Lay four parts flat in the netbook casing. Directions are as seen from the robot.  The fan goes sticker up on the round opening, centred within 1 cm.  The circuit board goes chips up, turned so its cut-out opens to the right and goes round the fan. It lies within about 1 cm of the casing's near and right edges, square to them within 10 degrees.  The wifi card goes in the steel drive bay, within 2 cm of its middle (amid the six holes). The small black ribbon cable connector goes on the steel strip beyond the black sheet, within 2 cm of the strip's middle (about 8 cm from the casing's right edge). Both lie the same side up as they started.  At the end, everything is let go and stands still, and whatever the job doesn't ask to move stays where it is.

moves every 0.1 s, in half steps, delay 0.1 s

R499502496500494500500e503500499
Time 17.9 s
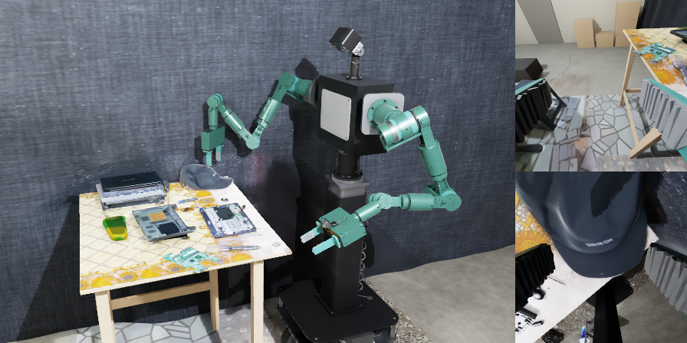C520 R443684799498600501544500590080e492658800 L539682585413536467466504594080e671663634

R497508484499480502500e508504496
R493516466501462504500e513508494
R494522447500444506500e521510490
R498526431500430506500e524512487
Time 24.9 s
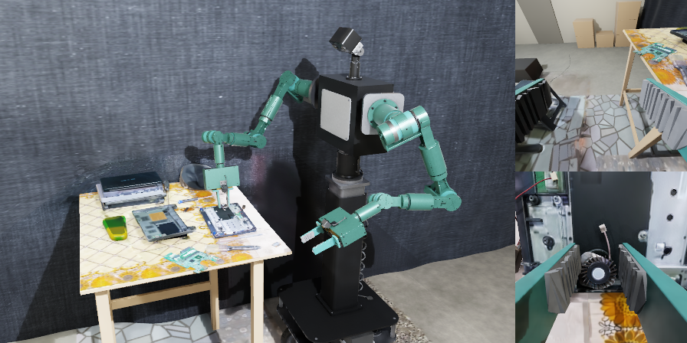C520 R461707715507597479406499466033e499651782 L539682585413536467466504594080e671663634

hold
R500500500500500500511
R500500500500500500511
R500500500500500500506
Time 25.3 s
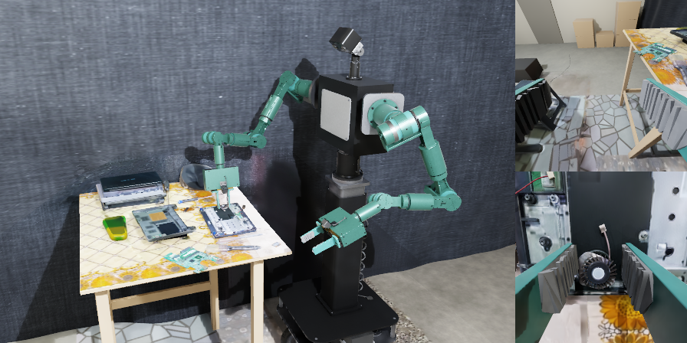C520 R461707715507598479406500466041e499651782 L539682585413536467466504594080e671663634

hold
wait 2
R500490500
R500480500
R500466500
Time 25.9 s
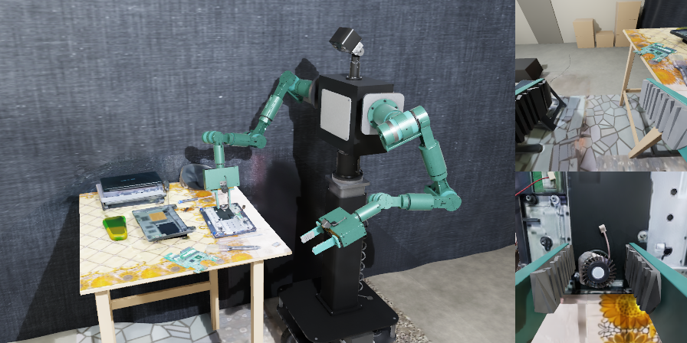C520 R461706715507598479406500466044e499650781 L539682585413536467466504594080e671663634

R500456500
R500458500500500500506
R501462498500500500506
R501478498
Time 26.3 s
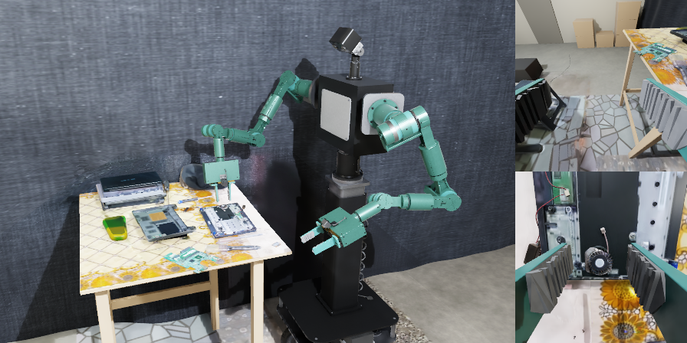C520 R461698715507598479406500466048e498649780 L539682585413536467466504594080e671663634

R498494499
hold
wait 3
R491502501500506500500e500500500
R468506505500524500500e497500501
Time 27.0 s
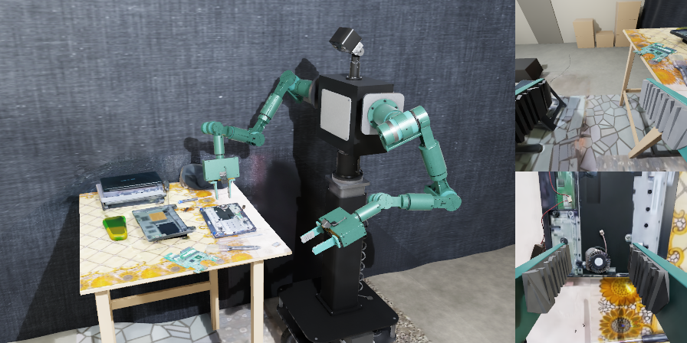C520 R461696715507598479406499466050e497647780 L539682585413536467466504594080e671663634

R442510513500546500500e494500504
R420514522497564501500e493502508
R408518530497572501500e493502508
R408518537498572499500e491500507
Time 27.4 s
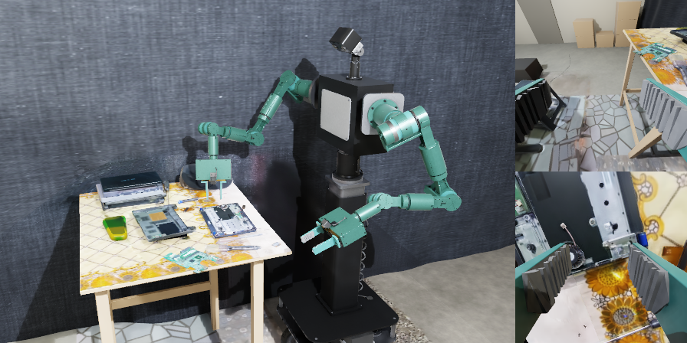C520 R448698717499597477400499503050e496647780 L539682585413536467466504594080e671663634

R418516538496564501500e491500507
R434512535496550501500e495502509
R458506523497532501500e495500502
R486504510500512500500e497500501
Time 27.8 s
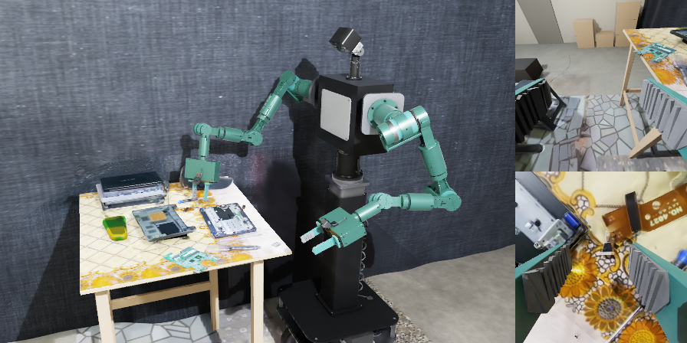C520 R433701725489597477410500544050e495647782 L539682585413536467466504594080e671663634

hold
hold
hold
hold
R499512502500498500488
